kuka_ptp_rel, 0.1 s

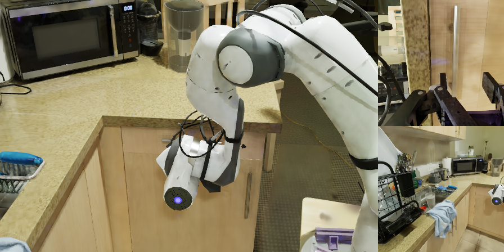R joints -16 45 -8 -118 -115 116 77, 492 -428 -72, 15 -96 -22, -5 22 -97, 50. Camera 214 652 646, 22 -84 -49, -97 -26 0

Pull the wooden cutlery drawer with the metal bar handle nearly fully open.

PTP_REL {A1 0.02, A2 0.39, A3 -0.18, A4 0.25, A5 -0.42, A6 -0.20, A7 0.35}
GRIP(50.0)
